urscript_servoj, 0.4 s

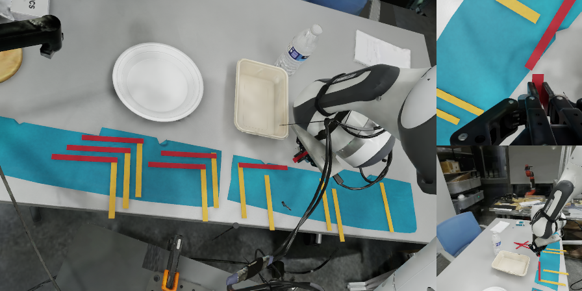R joints -8 36 -4 -124 7 159 23, 525 -123 63, -3 2 -100, 66 75 -1, 11. Camera 53 246 865, 45 -17 -88, 27 -91 31
servoj([-0.1420, 0.6304, -0.0763, -2.1701, 0.1275, 2.7705, 0.3950])
rq_move(223)

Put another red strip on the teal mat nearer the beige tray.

servoj([-0.0068, 0.5598, -0.1359, -2.3644, 0.2772, 2.9124, 0.7438])
rq_move(255)
